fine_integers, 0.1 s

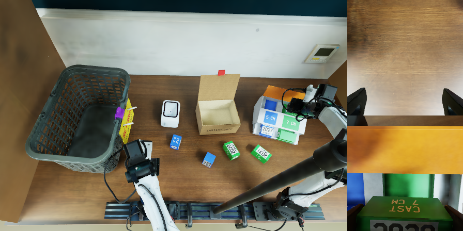R 436 -411 156, 60 -16 -78, -26 -97 -1, 77. L 166 294 104, 42 1 -91, 2 -100 0, 75. Camera -119 211 940, 54 -3 -84, 0 -100 4
43617,-41062,15583,28655,-3848,10000,7739,16613,29447,10351,-30592,-348,-6739,7548

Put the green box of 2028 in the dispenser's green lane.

44011,-41458,15588,28359,-3911,9863,6664,16606,29424,10360,-30596,-328,-6768,7560
